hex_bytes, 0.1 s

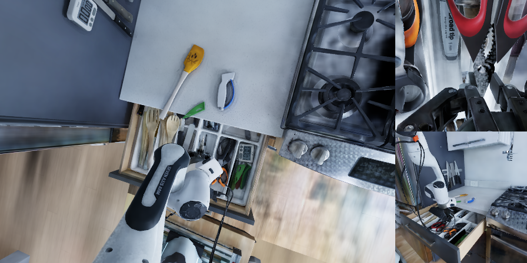R -134 749 -98, -12 94 31, -95 -19 23, 24. Camera 663, -19 98 -1, 98 19 0

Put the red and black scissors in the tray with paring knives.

7FD7FA8027E780980B919
